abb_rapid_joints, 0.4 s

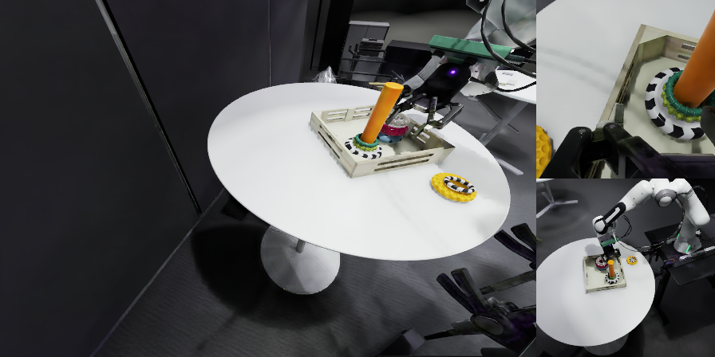R joints -9 40 -8 -101 51 107 37, 587 -4 95, -8 72 -69, 99 12 1, 72. Camera 344 496 350, 62 -30 -72, -42 -91 1
MoveAbsJ [-8.8,40.4,-8.3,-100.6,51.0,107.3,36.5], vmax, fine, tool0;
g_MoveTo 72.4;

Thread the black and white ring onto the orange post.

MoveAbsJ [-8.5,34.0,-10.3,-110.0,44.6,106.5,29.7], vmax, fine, tool0;
g_MoveTo 72.6;
